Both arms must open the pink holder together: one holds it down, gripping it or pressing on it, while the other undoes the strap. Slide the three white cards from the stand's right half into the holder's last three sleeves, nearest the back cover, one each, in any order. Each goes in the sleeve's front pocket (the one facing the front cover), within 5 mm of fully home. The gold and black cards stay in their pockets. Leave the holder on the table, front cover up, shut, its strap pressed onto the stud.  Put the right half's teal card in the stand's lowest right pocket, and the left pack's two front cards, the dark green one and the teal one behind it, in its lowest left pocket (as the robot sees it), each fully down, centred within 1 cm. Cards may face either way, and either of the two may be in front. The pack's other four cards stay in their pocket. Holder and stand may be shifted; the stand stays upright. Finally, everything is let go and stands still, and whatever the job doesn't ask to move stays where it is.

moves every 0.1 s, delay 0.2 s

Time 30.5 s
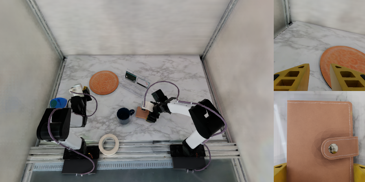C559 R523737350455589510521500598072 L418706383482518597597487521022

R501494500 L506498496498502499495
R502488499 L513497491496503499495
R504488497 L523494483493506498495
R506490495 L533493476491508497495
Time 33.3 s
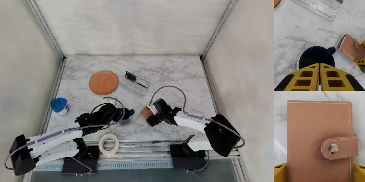C559 R531734344467589532574504567072 L481700342539568563592467480000

R516501500504518497500 L525503480491506497500
R518502500503519497500 L525505480491505497500
R520503498503520496500 L528508480490506496500
R522503497502522496500 L535511476489508496500
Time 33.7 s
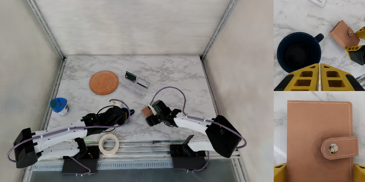C559 R531733344471589536583504556072 L489704336544573553590463477000

R521504497502518495500 L529505483492506495500
R523504497502519495500 L532504484493505493500
R523503497503520495500 L535505484494505492500
R524503496503522495500 L540511480493506493500
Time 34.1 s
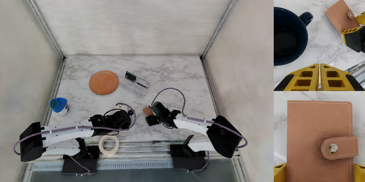C559 R533733343476589539590505543072 L496711329547578541588461474000

R522502498503518495500 L531507485495504494500
R523502498503519494500 L530509487496503493500
R524501498504520494500 L531512487496502493500
R523500498504521494500 L533520484496503494500
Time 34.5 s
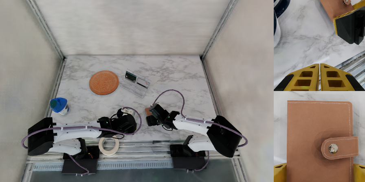C559 R535734342482589541595506529072 L504716324551579534586457472000

R522499500504518495500 L526518486496503496500
R523499501504522494500 L518510491498501495500
R524498500504526494500 L512504495499500496500
R524498499504530494500 L507502497
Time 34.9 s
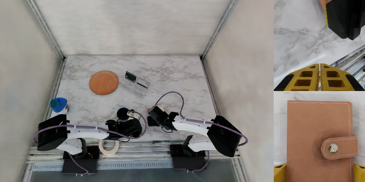C559 R537735340489590542599506515072 L512722320554579529584453471000

R526497499504532494500 L503505497
R527497499505533493500 L501504498
R529496499505534493500 L500505498
R530496498505534492500 L500505498
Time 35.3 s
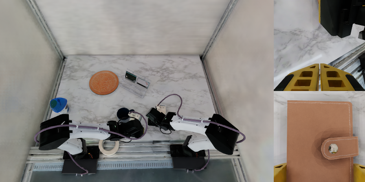C559 R539735338499591541599506489072 L514722320556577529582451472000

R531495498505534492500 L500505498
R531496497504532491500 L499504499
R531496496504531491500 L499503499
R530499497504524490500 L498502500
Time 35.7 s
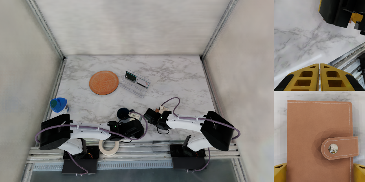C559 R541735337511592538591506460072 L514722319556577529582451471000

R528501497505519490500 L498502500
R526500498504512489500 L498502500
R525499498504508489500
R524498498503504489500
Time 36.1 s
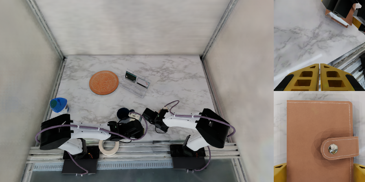C559 R543736337517592536582507443072 L514723319556578529583451472000

R524497498503503489500 L501498501
R524497498502502488500 L501498501
R524497497502502488500 L501498501
R521498498502501489500 L501498501
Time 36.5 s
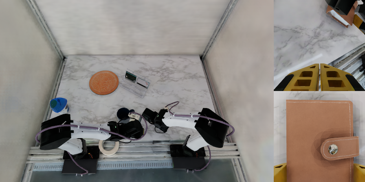C559 R543736337518592536580508440072 L514723319556578529583451472000

R517498500503500491500
R512498500502499493500 L501498501
R508499500501499496500
R506501499
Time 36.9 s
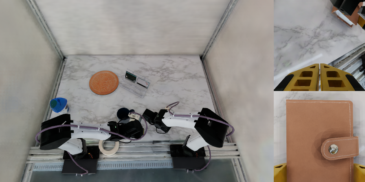C559 R548735337525589537579502439072 L514723319556578529583451472000

R503502499 L501498501
R502501499
hold
hold
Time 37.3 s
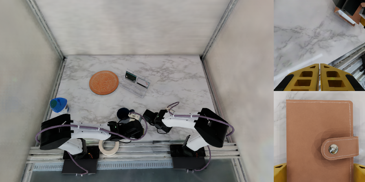C559 R549735336528589537580501439072 L514723319556578529583451472000

hold
hold
hold
hold
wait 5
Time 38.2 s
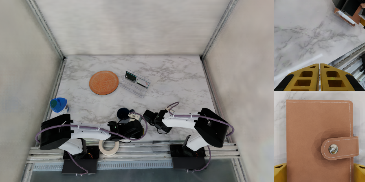C559 R549736336528589537580500440072 L514723319556578529583451472000

hold
hold
hold
hold
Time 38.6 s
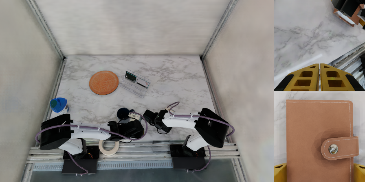C559 R549735336527589537580501440072 L514723319556578529582451471000

L495498502
L492496504
L491496504
R499502500 L489495504
R498502500 L487496503
R498503500 L485499501
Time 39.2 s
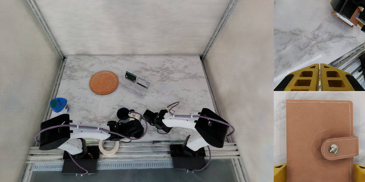C559 R549735336527589537580500440072 L514721320557577530582451471000

R497503500 L485501500498502502500
R497506501501501501500 L485504498497502502500
R497508501 L485506496497502503500
R497507501 L487508494497502503500
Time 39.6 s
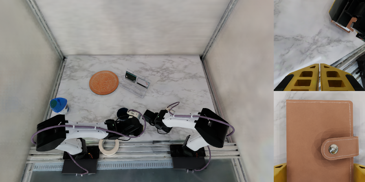C559 R549736336527589537580501440072 L513719322557575532582450471000

R497506501 L488509493496502503500
R498505500 L488510493496502503500
R498506500 L488510493496502503500
R499505500 L489509493497502503500
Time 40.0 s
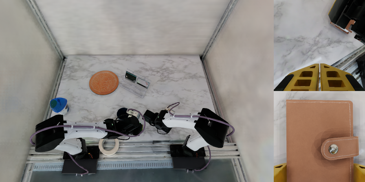C559 R549736336526589538580502440072 L512718323557575532582450471000

R499505500 L490508494497502502500
R499504500 L494506496498501502500
R499502500 L497504498
hold
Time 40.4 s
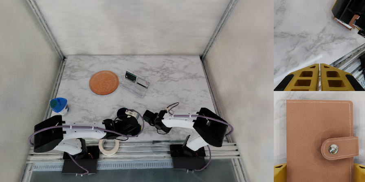C559 R549737336527589538580501440072 L509720321556577529582451471000

hold
hold
hold
R500500500500501500520
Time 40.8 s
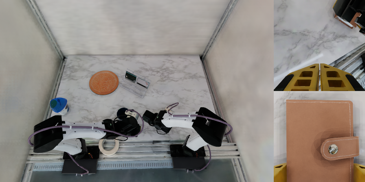C559 R549737336527589538580501440072 L509720321556578528582451471000

R500500500500501500520
R500500500500500500513
hold
hold
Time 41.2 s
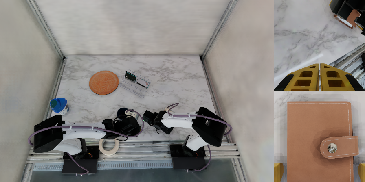C559 R549738336527589538579502439091 L509720321556578528582451471000

hold
R500494500
R500488500
R501477500500497499500
R501467500500496500500
R501467501501489500500
R503474501501481499500
R508485499500475497500
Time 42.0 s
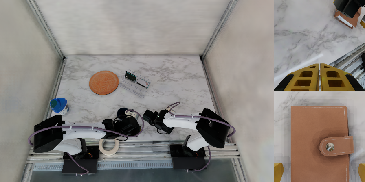C559 R548732337524589539580505440092 L509720321556578528582451471000

R511492499500472495500
R510496500501471495500
R505495503502470497500
R502495505502469499500
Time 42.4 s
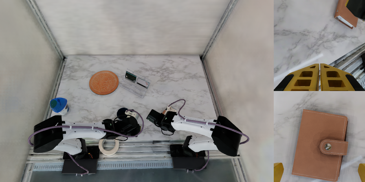C559 R551729335516588544592503461092 L509720321556578528582451471000

R500495505502469500500
R498496504502468500500 L501499501
R496496503502467501500 L503499502
R496495503502466501500 L511497506
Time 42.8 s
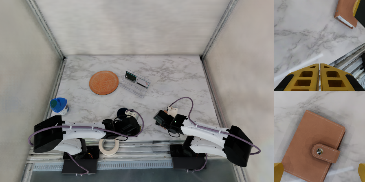C559 R555728336506587549599501485092 L509720321556578528582451471000

R495495503502466501500 L520494510
R493495503502465501500 L533489516
R492495502502464502500 L541484521501500497500
R492495502503464502500 L543489523501501497500
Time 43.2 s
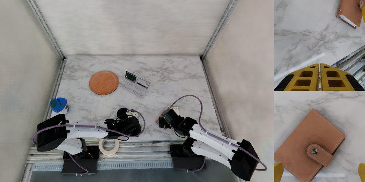C559 R557728336495587548599500511092 L513722323554579528583453472000

R490493502504463503500 L542496522
R489493502504463503500 L540503519500502498500
R488493502504465504500 L538503516500503497500
R487493501505469504500 L534500514501503495500
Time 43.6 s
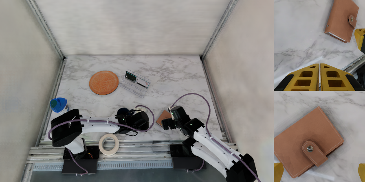C559 R560728337484588545593499536092 L523723329552580529585454473000

R487493500505472504500 L530498512501503495500
R487492500505475504500 L528497511501502494500
R489493500504479504500 L526496510501502494500
R490492500504482504500 L523496509501502494500
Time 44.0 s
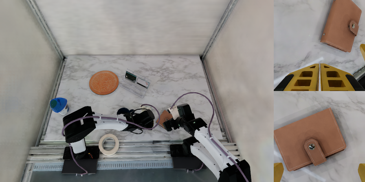C559 R559728337475588541585499553092 L529726332552581529585455473000

R490491501504485505500 L522495509501502495500
R491491502504486505500 L521494509501502495500
R491491502504487505500 L521495509501502495500
R490491503504489505500 L518494507501503495500
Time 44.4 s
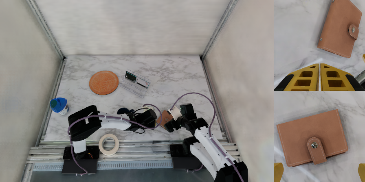C559 R559728336470587539577499563092 L532729334552580529585454473000

R492489503504483505500 L515493506501503495500
R494489503504477505500 L514491505501503495500
R494488504504480505500 L514490505501502495500
R489484506506483505500 L513491505501502496500
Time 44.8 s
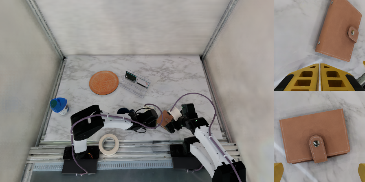C559 R561729335467588534572500570092 L534729334553580529585454473000

R487481507508487506500 L513491505501502496500
R488482508508491506500 L511492504500502496500
R489482508507493506500 L507496502
R489483508507495506500 L503499500
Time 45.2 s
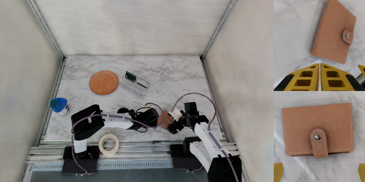C559 R561730334464589529565501576092 L536728335555579529583452472000

R491485508506496505500
R494490505504497504500
R497495503502499502500
R498498501
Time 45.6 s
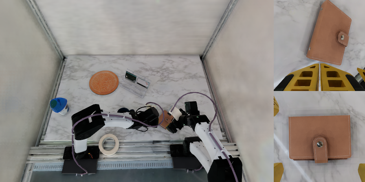C559 R558726336459586532561500579092 L537727336556578528582451471000

hold
hold
hold
hold
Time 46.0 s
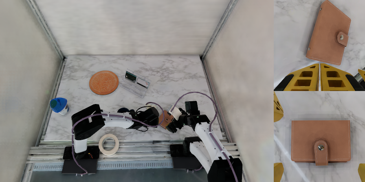C559 R558726336458585532560500580092 L537727336557578528582451471000

R501501501500501500460 L505505501
R500501501500501500460 L511509503
R497505504500501500467 L513512504
R493509507500501500488 L513511503
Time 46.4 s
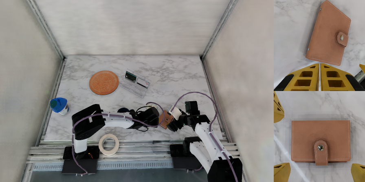C559 R558726336458585532560500580063 L538728336556578528582451471000

R491513509500500499493 L509506501
R491517509 L507502500
R496518506499502498500 L504501499
R499516504500503498500 L502503499
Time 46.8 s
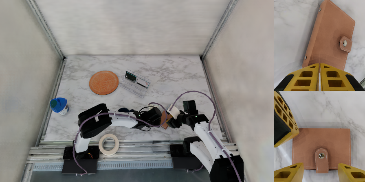C559 R554726339456584532559500581041 L541732337556578528582451471000

R502513502500503497500 L501507498
R503511501500502497500 L500510497
R504512499499502497500 L499510497
R505514498498502497500 L498511496
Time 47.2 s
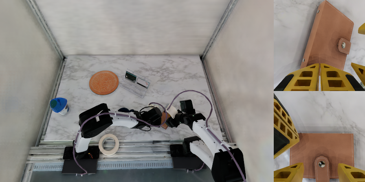C559 R553727340456584533559500580041 L542732338557577528582451471000

R504516497498502497500 L497513496
R504516497498501497500 L495515495
R504517497498501497500 L494515495
R504518497498501497500 L492515494499500503500
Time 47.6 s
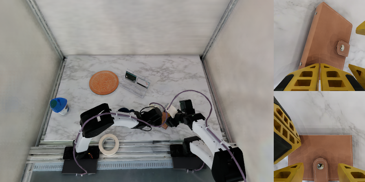C559 R553728340456584533560500580041 L543732338558576529581449470000

R504517497498501497500 L491516494499500504500
R504515496499501497500 L490516494499500504500
R504512497499501497500 L490516494499500504500
R504512496499501497500 L490516494499499504500
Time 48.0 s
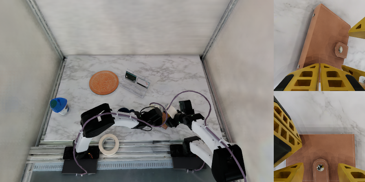C559 R552730341456584533560500580041 L544732339559575529580448470000

R504511496499501497500 L489515495499499504500
R504511496499501497500 L489515496499499505500
R504509496498501497500 L489514496498499505500
R503505499 L489514496498499506500
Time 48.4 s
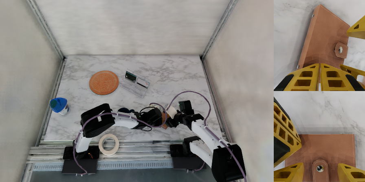C559 R553731340457584533560500580041 L544733339560574529579447470000

R502503500 L489514496498499506500
L489514496498499506500
L489514496498499506500
L489514496498499506500
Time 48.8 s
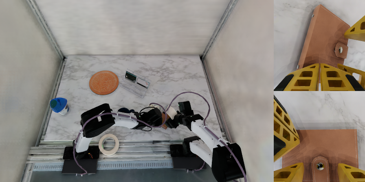C559 R554733340459585532561499579041 L544733339560574529579447470000

L489514496498499506500
R500501499500500500495 L489514496498499506500
R500501499500500500495 L489514496498499506500
R500500499500500500495 L489514496498499506500
R499499500500500500495 L489514496498499506500
R499499501501500500495 L489514496498499506500
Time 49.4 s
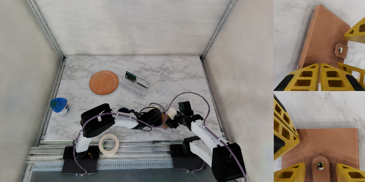C559 R554733340459586532561500579036 L544733339560574529579447470000

R499499501501500500495 L489514496498499506500
R500499501501500501495 L489514496498499506500
R500499500500500501495 L489514496498499506500
R500499500500500501495 L489514496498499506500
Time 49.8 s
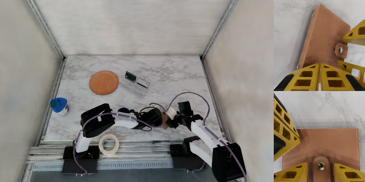C559 R554733340459585532561499579029 L544733339560574529579447470000

R499499500500499501495 L489514496498499506500
R499499500500499500495 L489514496498499506500
R499499500500499500495 L489514496498499506500
R499499500500499501495 L489514496498499506500
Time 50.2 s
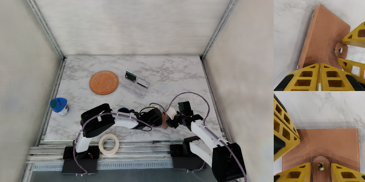C559 R554733340459586532561499579023 L544733339560574529579447470000

R500499500500500501495 L489514496498499506500
R499499499500499501495 L489514496498499506500
R499498499502499503509 L489514496498499506500
R500496499504499506500 L489514496498499506500
